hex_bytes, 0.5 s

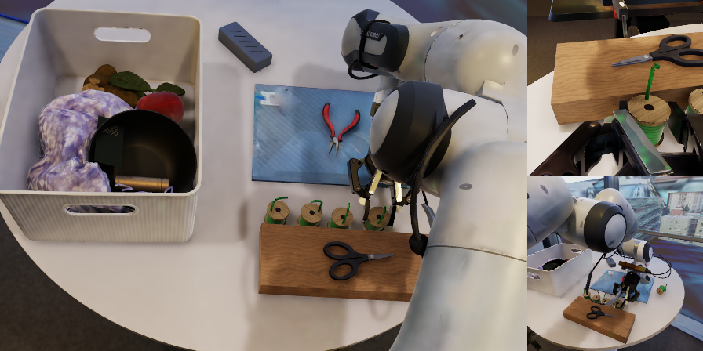R 302 812 476, -16 44 -89, -98 1 18, 38. Camera 847, 10 83 55, 99 -13 0

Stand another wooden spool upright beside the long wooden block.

7D77F17DF8087FC7FD610
